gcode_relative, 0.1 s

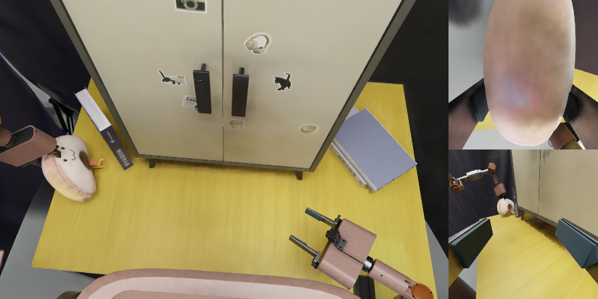R 288 -179 234, 50 86 -9, 86 -51 -8, 77. L 461 537 137, 9 -29 -95, 32 -90 30, 56. Camera 60 1 1103, 44 3 -90, 7 -100 0

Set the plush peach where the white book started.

T1 G91 G1 X-5.1 Y7.5 Z2.1 A-0.3 B-1.5 C1.2 S78.0
T2 G91 G1 X1.9 Y2.2 Z-6.4 A0.0 B0.0 C0.0 S15.3
